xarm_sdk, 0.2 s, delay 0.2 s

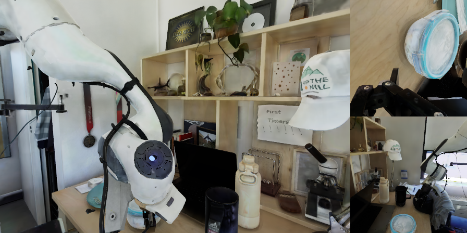R 395 -109 139, 32 62 -71, 32 64 70, 89. Camera 116 -576 490, 64 76 -11, 76 -64 0
arm.set_servo_cartesian([394.6, -108.6, 138.7, 135.6, 0.2, 153.1])
arm.set_gripper_position(850)

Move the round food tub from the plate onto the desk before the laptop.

finish()
